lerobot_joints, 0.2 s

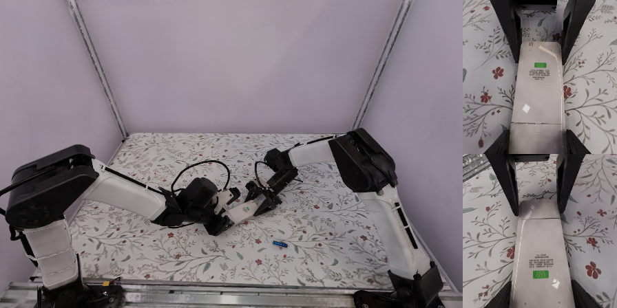R joints 32 137 93 -45 -56 -89, 294 -53 14, -42 71 -56, 86 51 0, 54. L joints -56 106 48 11 1 0, 241 34 27, 37 -58 -73, -84 -54 0, 54. Camera -175 -5 653, 76 3 -65, 3 -100 -2
{"right_j1.pos": 31.6, "right_j2.pos": 136.7, "right_j3.pos": 92.6, "right_j4.pos": -45.5, "right_j5.pos": -56.0, "right_j6.pos": -88.7, "right_grip.pos": 60, "left_j1.pos": -55.8, "left_j2.pos": 106.2, "left_j3.pos": 47.6, "left_j4.pos": 11.4, "left_j5.pos": 0.9, "left_j6.pos": -0.4, "left_grip.pos": 59}

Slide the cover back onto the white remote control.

{"right_j1.pos": 33.5, "right_j2.pos": 136.7, "right_j3.pos": 93.0, "right_j4.pos": -45.8, "right_j5.pos": -55.3, "right_j6.pos": -87.7, "right_grip.pos": 33, "left_j1.pos": -55.6, "left_j2.pos": 106.2, "left_j3.pos": 49.6, "left_j4.pos": 14.9, "left_j5.pos": 2.3, "left_j6.pos": 0.9, "left_grip.pos": 47}
